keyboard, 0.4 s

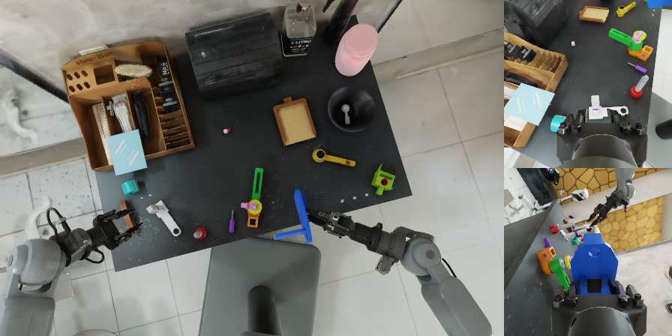R 159 981 -8, -92 14 35, -4 -96 28, 54. L -314 999 -20, 45 83 33, 55 3 -84, 41. Camera 1150, 1 99 12, 100 -1 0

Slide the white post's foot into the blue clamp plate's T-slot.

R> d5 f19 s7 i15 q4 l22 x14 L> a4 f18 w1 k1 q2
